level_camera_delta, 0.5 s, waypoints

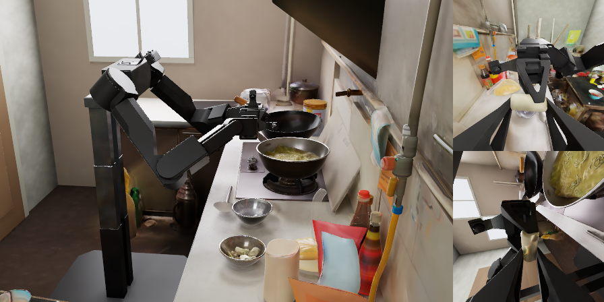R 81 518 1706, 2 26 97, 0 97 -26, 20. L 96 520 1717, -10 10 -99, -99 2 10, 52. Camera 830, 0 34 94, 100 0 0

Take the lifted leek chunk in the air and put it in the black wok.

R500500500500500500520 L500500500500500500496
